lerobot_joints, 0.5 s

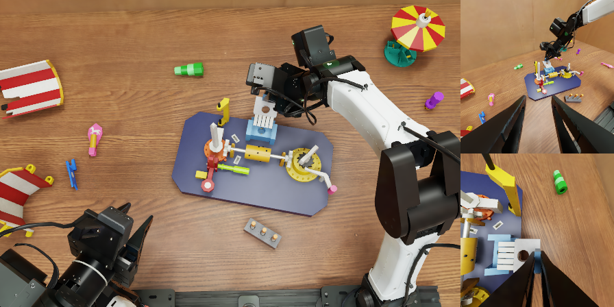R joints 16 115 87 -37 -21 -60, 438 -57 99, 26 46 -85, 96 -21 18, 8. L joints 53 28 53 -97 65 72, 141 182 280, 80 -45 -41, -50 -87 -2, 39. Camera 30 36 886, 33 -1 -94, -2 -100 0
{"right_j1.pos": 16.2, "right_j2.pos": 115.4, "right_j3.pos": 86.5, "right_j4.pos": -36.8, "right_j5.pos": -21.5, "right_j6.pos": -59.5, "right_grip.pos": 8, "left_j1.pos": 52.5, "left_j2.pos": 28.0, "left_j3.pos": 52.7, "left_j4.pos": -96.7, "left_j5.pos": 64.9, "left_j6.pos": 72.1, "left_grip.pos": 42}

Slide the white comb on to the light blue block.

{"right_j1.pos": 14.9, "right_j2.pos": 125.1, "right_j3.pos": 97.0, "right_j4.pos": -48.4, "right_j5.pos": -26.9, "right_j6.pos": -59.6, "right_grip.pos": 0, "left_j1.pos": 52.5, "left_j2.pos": 28.0, "left_j3.pos": 52.7, "left_j4.pos": -96.7, "left_j5.pos": 64.9, "left_j6.pos": 72.1, "left_grip.pos": 44}
